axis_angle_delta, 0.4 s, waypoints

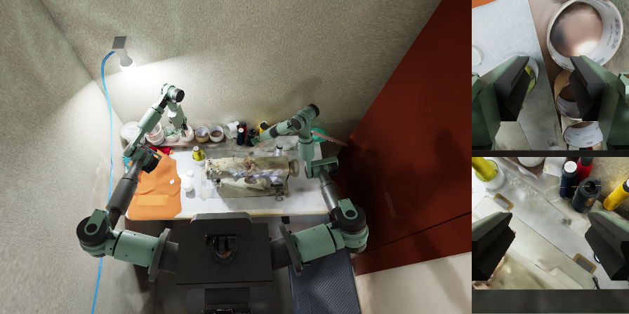R 528 -158 301, 37 36 -86, 61 -79 -7, 59. L 658 230 176, -2 -10 -99, 99 -17 0, 33. Camera -187 -37 1428, 48 -1 -88, -3 -100 -1

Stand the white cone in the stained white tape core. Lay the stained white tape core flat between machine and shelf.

right position: 1.9 -7.3 -7.9; rotation: -0.10 0.14 -0.98 33.7; gripper: 5.8
left rotation: -0.40 0.11 -0.91 0.1; gripper: 3.5
